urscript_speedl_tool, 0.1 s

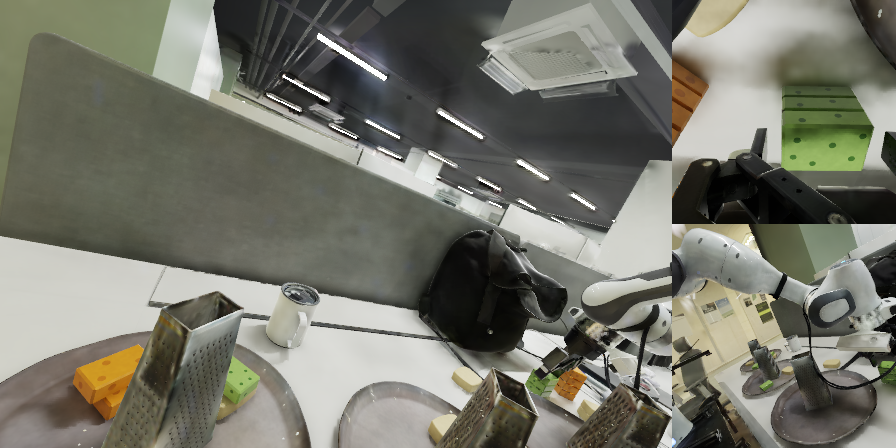R 742 295 663, -10 97 20, -90 -1 -43, 86. Camera 346, 6 16 99, 93 -36 0

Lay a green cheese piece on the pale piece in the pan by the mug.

speedl(in_tool([0.000, 0.000, 0.000, 0.00, 0.00, 0.00]), a=5)
rq_move(10)
